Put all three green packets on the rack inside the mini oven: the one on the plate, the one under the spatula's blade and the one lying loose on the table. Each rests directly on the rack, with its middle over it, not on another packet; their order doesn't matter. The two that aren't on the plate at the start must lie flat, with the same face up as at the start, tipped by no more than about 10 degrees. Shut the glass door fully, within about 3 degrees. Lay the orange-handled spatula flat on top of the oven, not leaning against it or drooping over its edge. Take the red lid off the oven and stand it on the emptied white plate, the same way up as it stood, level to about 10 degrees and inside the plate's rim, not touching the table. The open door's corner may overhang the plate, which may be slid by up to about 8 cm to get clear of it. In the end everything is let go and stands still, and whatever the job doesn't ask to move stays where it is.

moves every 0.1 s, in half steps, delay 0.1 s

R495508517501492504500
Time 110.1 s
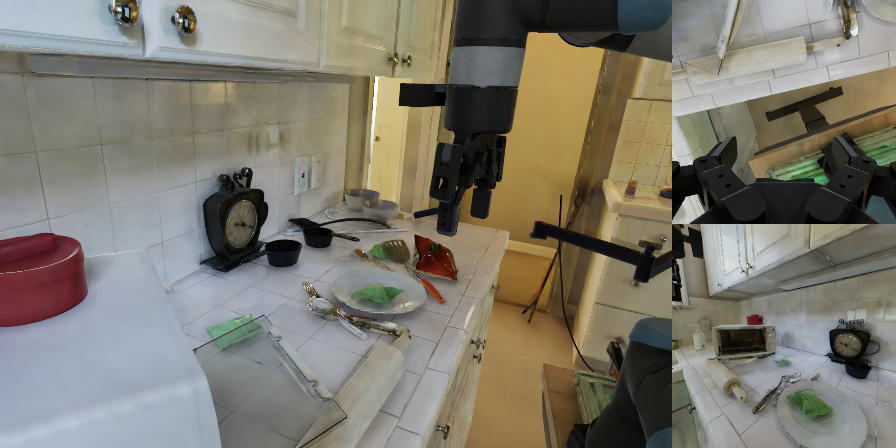C518 R542539378501600500563499577085

R490516537502484509500
R481532578505464520500
R476544605507452527500
R472556629508438533500
R470558635508436533500
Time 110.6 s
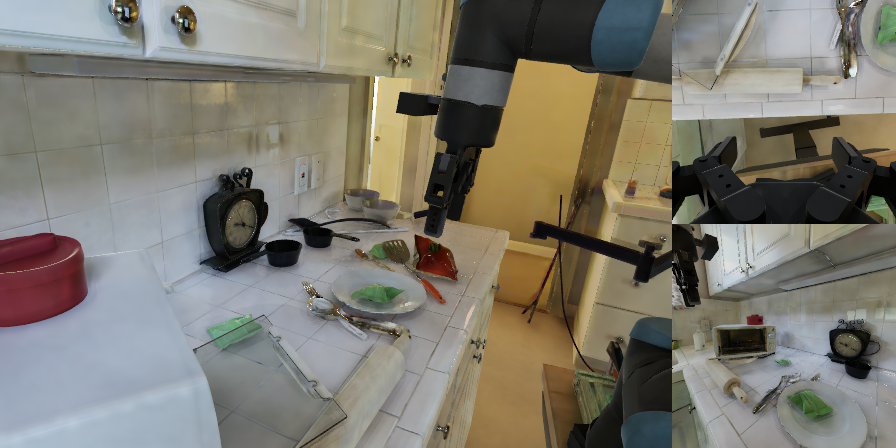C518 R538545393488599502544503590085

R472560637507436535500
R474562638507438535500
R479568633503438534500
R483574634500438533500
R492582630493440533500
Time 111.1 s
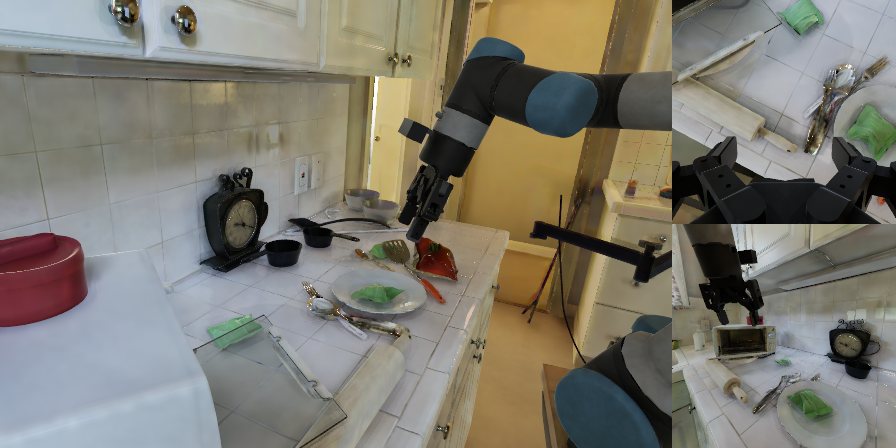C518 R531558424462592495494503600085

R497586629491442535500
R506590626485444533500
R511590623483446533500
R516592620482446530500
R518594619481448532500
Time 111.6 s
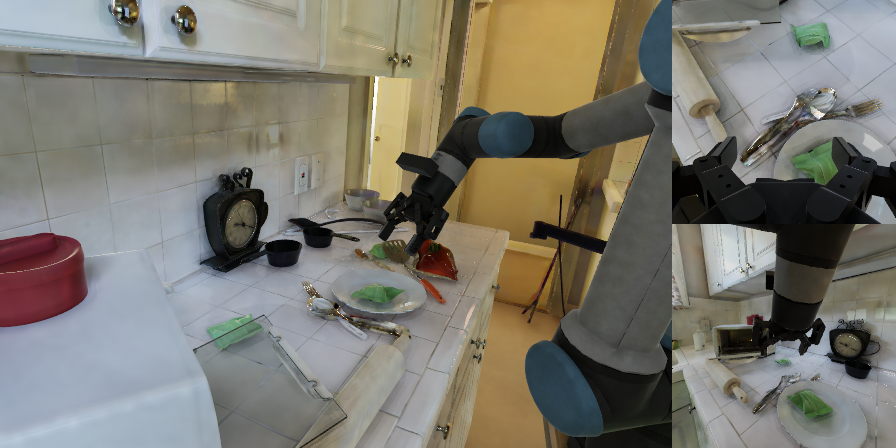C518 R532577453448578467450504587085

R517584606482454528500
R517574591483460524500
R510552563488470515500
R509540546491478512500
R503520519495490505500
